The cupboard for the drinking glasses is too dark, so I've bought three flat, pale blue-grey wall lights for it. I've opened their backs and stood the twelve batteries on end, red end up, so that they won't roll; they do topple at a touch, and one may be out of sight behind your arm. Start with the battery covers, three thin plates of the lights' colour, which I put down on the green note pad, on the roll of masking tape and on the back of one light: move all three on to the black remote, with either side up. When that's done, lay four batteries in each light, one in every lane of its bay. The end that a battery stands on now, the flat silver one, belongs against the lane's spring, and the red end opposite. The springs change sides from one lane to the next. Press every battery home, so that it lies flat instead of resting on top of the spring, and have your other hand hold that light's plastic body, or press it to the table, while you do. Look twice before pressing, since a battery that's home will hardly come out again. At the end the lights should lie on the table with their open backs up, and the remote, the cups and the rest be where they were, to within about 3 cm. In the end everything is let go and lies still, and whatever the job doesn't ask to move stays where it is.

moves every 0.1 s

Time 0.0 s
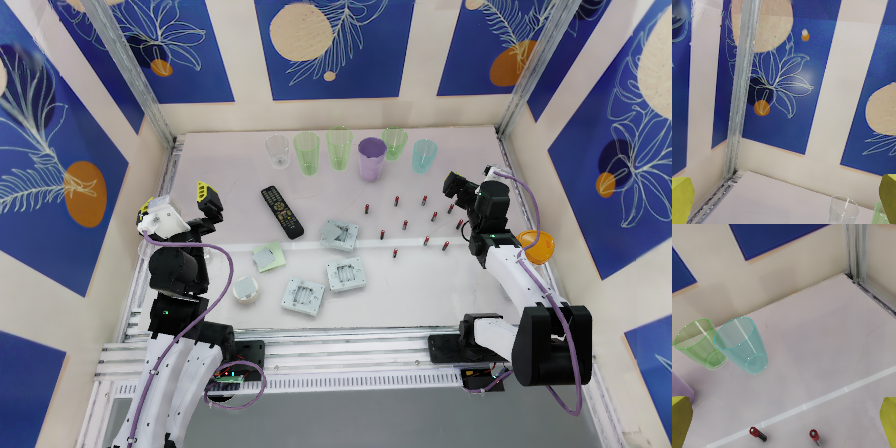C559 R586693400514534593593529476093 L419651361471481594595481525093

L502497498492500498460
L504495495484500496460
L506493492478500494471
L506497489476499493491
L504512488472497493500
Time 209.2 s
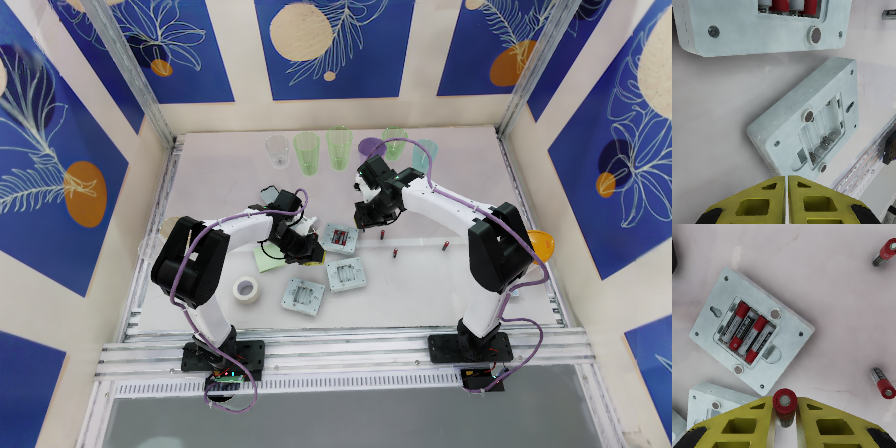C559 R514720380469594515590525535009 L490733357566574488573433488000

R488514445471497496492
R488515443469497496492
R492512449473497496492
R493513449472497496492
R496512451473497496492
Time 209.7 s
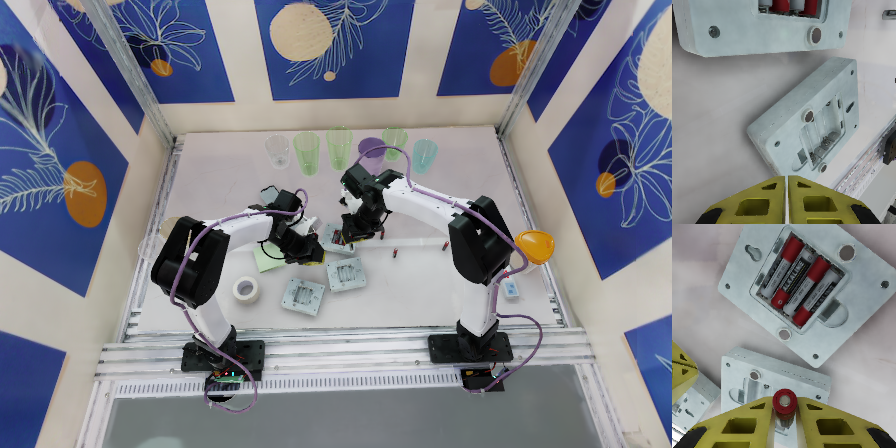C559 R507725369469595492589532534009 L490733357566574488573433488000

R496511454474497496492
R500508458477498495492
R502506461479498495492
R504504464480498495492
R504505466480498495492
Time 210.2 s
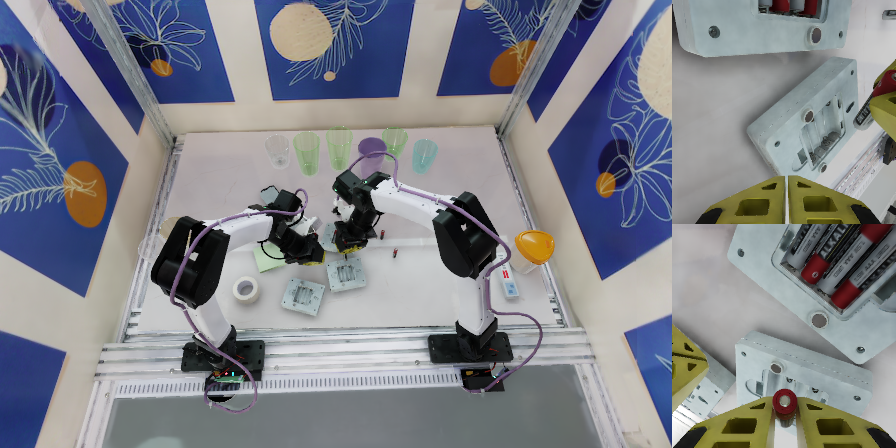C559 R503729364469592478588537531009 L490733357566574488573433488000

R505505466481498495492
R506504466481498495492
R506503466482498495492
R506502467482498494492
R507502468483498494492
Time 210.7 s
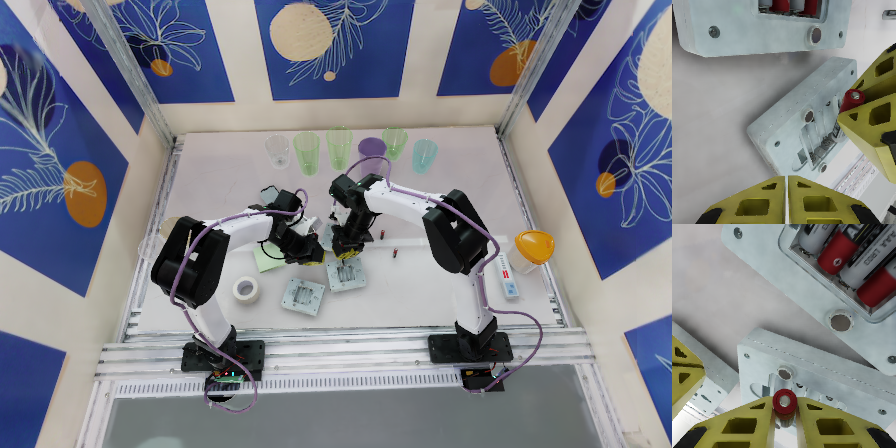C559 R501732361470590470587539529009 L490733357566574488573433488000

R508499469485498494492
R510497471486498494492
R511496473487499495492
R511496474488499495492
R512497474488499494492
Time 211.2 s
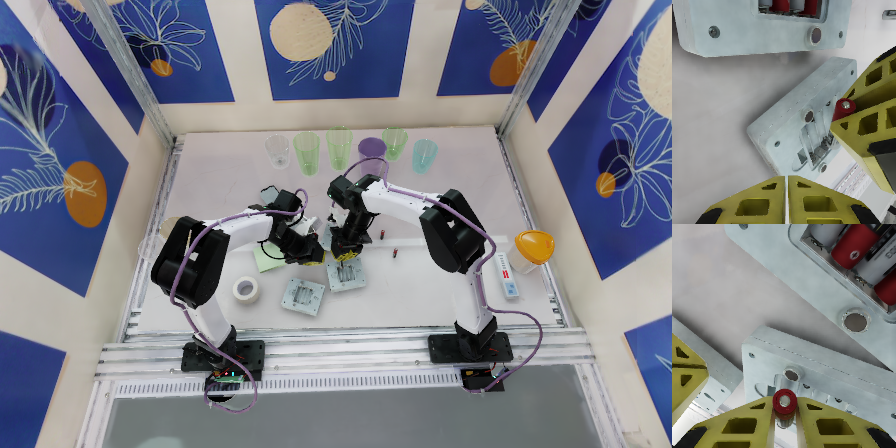C559 R500733360470589467587540528009 L490733357566574488573433488000

R512497474488499494492
R512498476489499494492
R512498480490499495492
R511499484492500495492
R509500489495500496492
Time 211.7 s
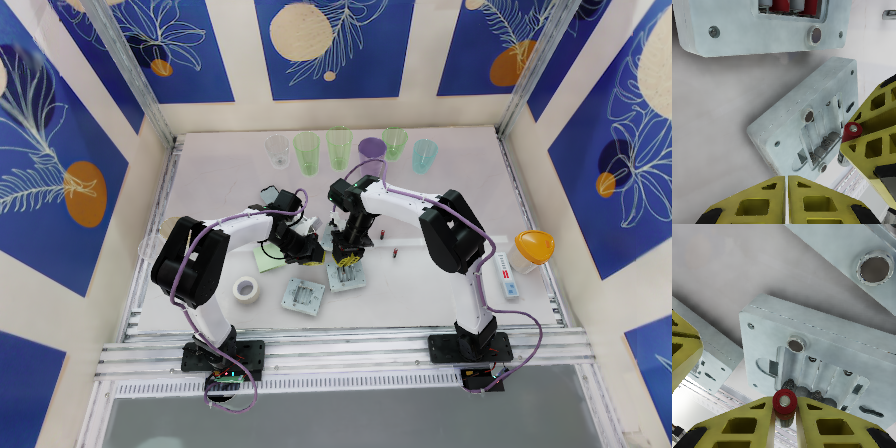C559 R502732355472587460588540526009 L490733357566574488573433488000

R507501493497500497492
R505501496
R503502497
R502502498
R502502499
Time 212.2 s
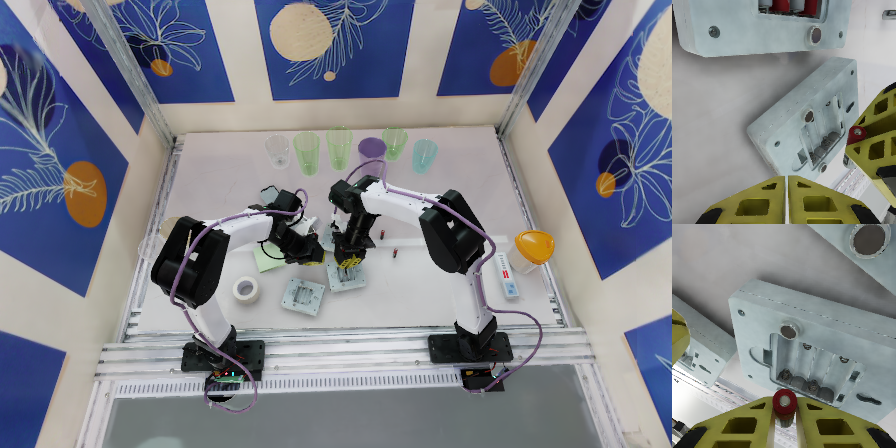C559 R503732353474587458589539525009 L490733357566574488573433488000

R501501500
hold
R500500501
hold
R497502499
R494504498
R491506497500499501492
R489507498
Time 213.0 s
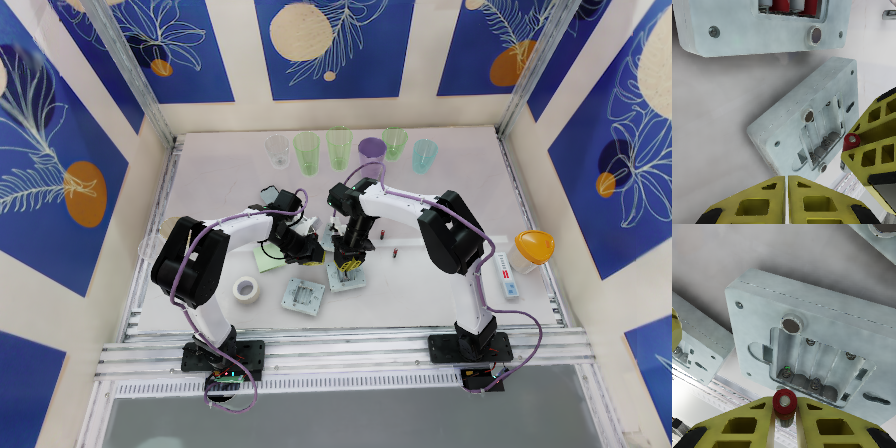C559 R503732351476587457589538526009 L490733357566574488573433488000

R490508500
R491508503
R492508505501502502492
R493510505501502502492
R493511505501502502492
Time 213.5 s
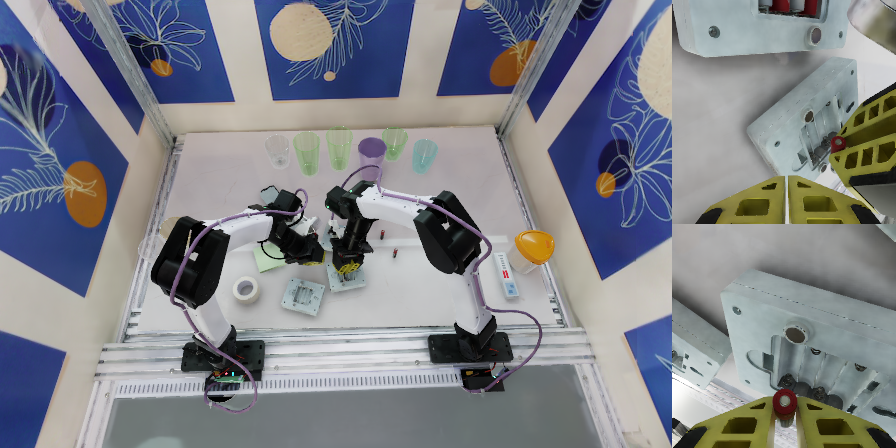C559 R502734350477587456589538527009 L490733357566574488573433488000

R493509505502502502492
R493506505502502503492
R493504506502502503492
R493503505502501503492
R492502506502501503492
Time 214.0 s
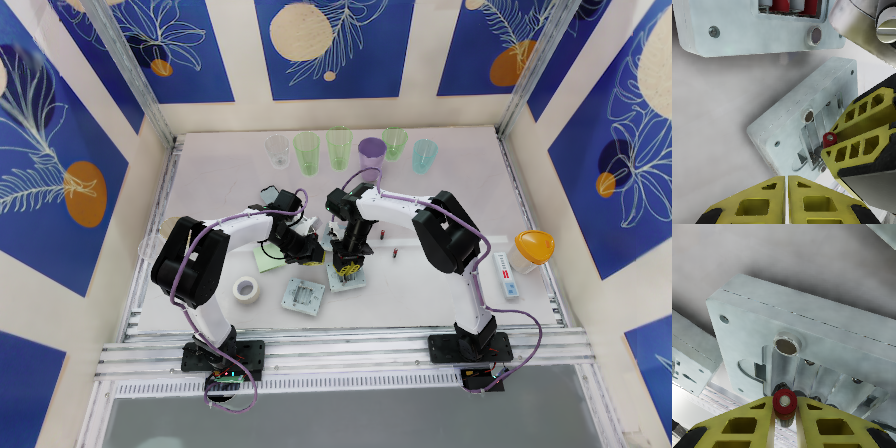C559 R502736350476587456589538526009 L490733357566574488573433488000

R492502506502501503492
R493502505
R495502504
R496502503
R498502503
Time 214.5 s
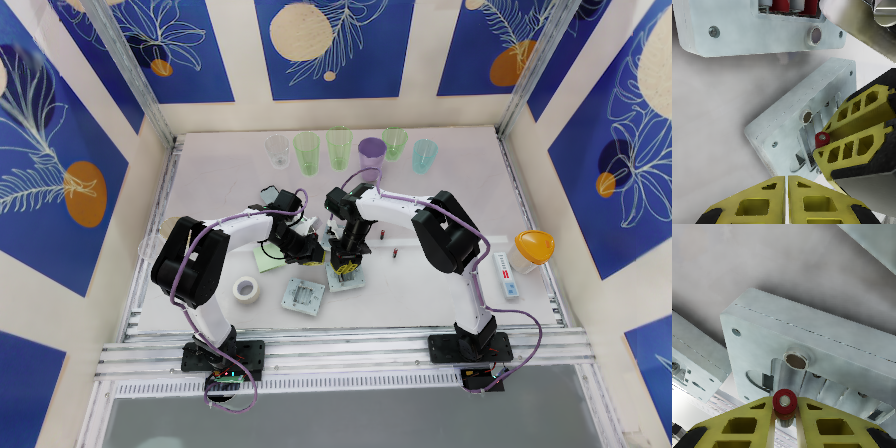C559 R500736351473587458588540526009 L490733357566574488573433488000

hold
hold
hold
R501500500500500499514
R501499500500500499505
hold
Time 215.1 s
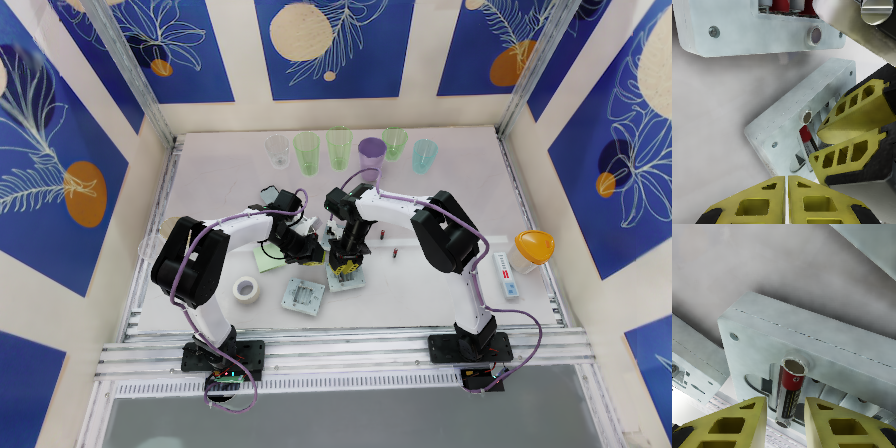C559 R500737351474586457588540526016 L490733357566574488573433488000

hold
R500498500
hold
R501498501
R501494501
R501489501
R501486500 L501498500
R503484499 L503497500
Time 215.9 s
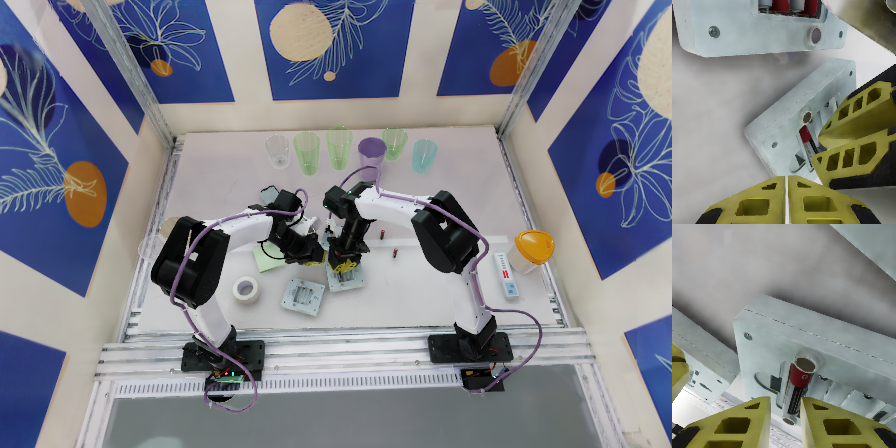C559 R499735352473587458588540526014 L490733357566574488573433488000

R504485497501501499500 L505497500
R505485496503503499500 L508497501501501499500
R505486495507506500500 L511500501
R506486494511508501500 L512502501
R505488495517511503500 L511505503
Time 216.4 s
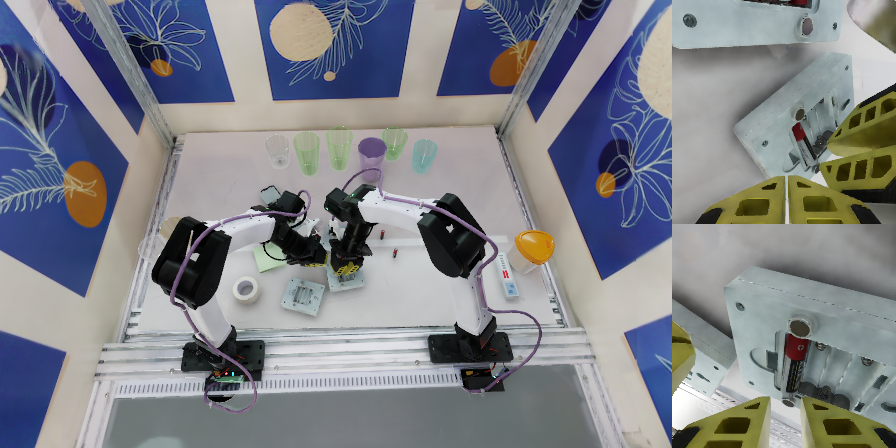C559 R501734349474589462590536523014 L492732356566574487573433487000

R501490500521512505500 L510507505
R498492506517510505500 L507508505
R495495510517510506500 L505508504
R495499511518511506500 L504509503
R498501507517510505500 L503509502
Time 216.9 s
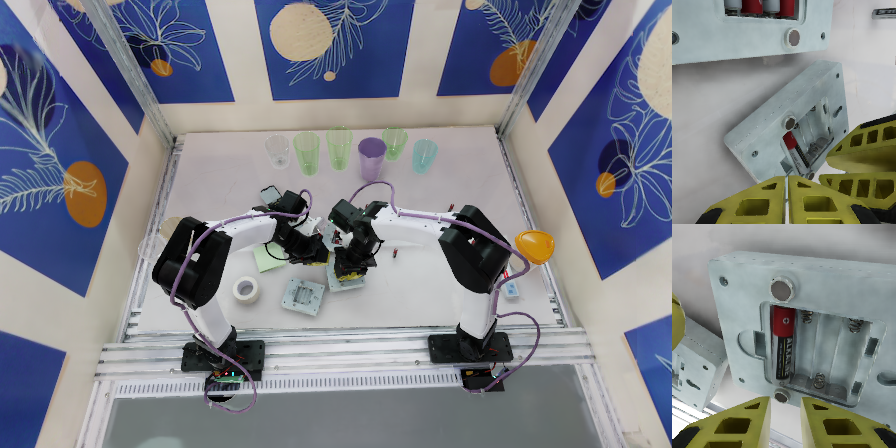C559 R503735346471593478592533519014 L493732357567573488572432486000

R496498508515508506500 L503509501
R493494513513506507500 L503509501
R494493514510505506500 L502508501
R495491511508503505500 L501506501
R496490509507502505500 L501502501
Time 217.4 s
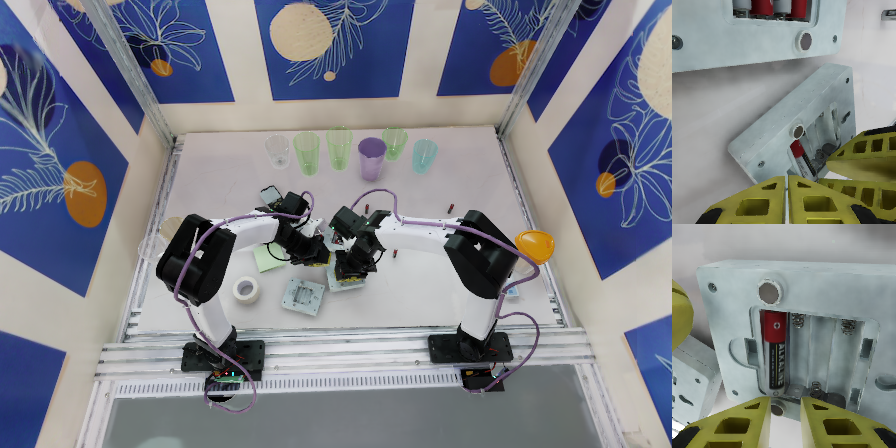C559 R503736347469594486593533516014 L494734357566574488573432487000

R497490507507501505500
R497490507506501505500
R497491505505501504500
R497495504503500502500
hold
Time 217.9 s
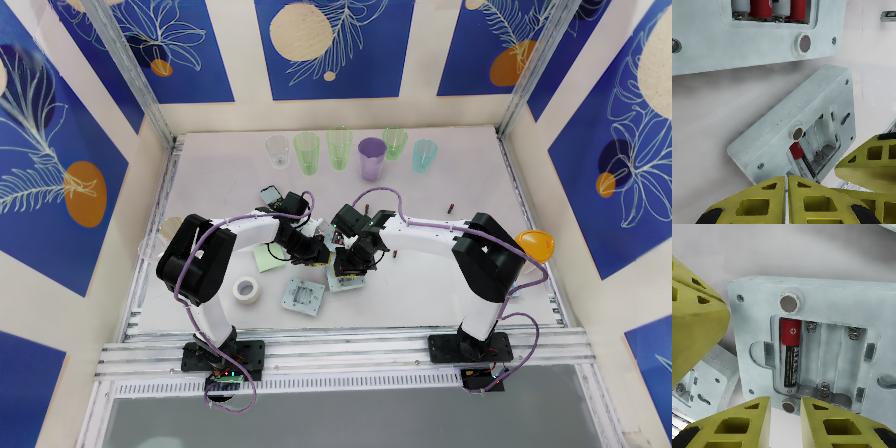C559 R502734349465593492592536517014 L494734357566574488573432487000

hold
R501502499
R501502499
R501502499
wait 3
R500503500500500500494 L500503500
R499504500500500500494 L500505500
R498506500 L500508500
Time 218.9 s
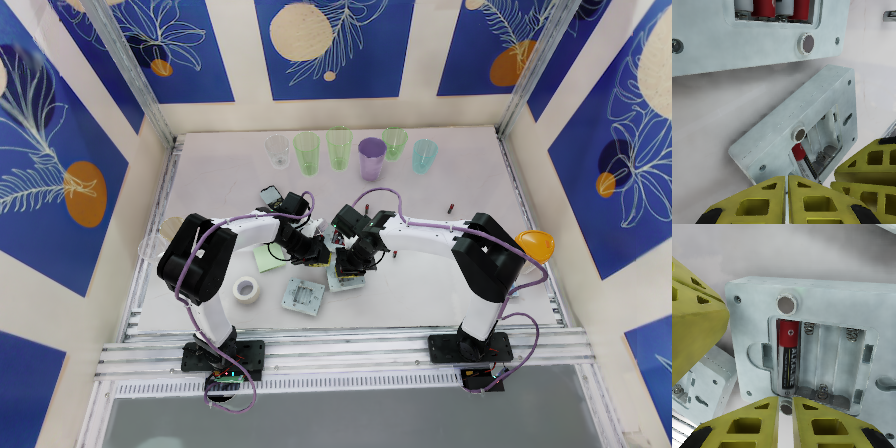C559 R502734349465593492592536517006 L494735357566574488573432487000

R497507501 L500509500
R497508501 L499509499
R499509501 L497510497
R500510500 L495511495499500502500
R500511500 L493512493498500503500
